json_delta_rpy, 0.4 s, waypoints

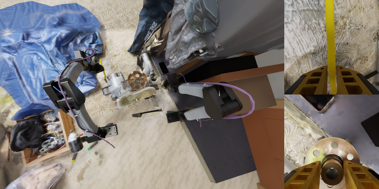R 300 -298 129, 34 -17 -92, -55 -84 -5, 31. L 522 269 136, 20 -41 -89, 2 -91 42, 10. Camera 178 33 855, 8 -10 -99, -18 -98 9

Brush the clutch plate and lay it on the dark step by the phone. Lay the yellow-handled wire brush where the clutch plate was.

{"right": {"position": {"x": 25.1, "y": -29.0, "z": -22.8}, "rotation": {"roll": -6.3, "pitch": -4.6, "yaw": -5.8}, "grip": 0.00}, "left": {"position": {"x": 15.1, "y": -44.9, "z": -53.7}, "rotation": {"roll": -10.0, "pitch": 3.3, "yaw": 5.8}, "grip": 0.00}}
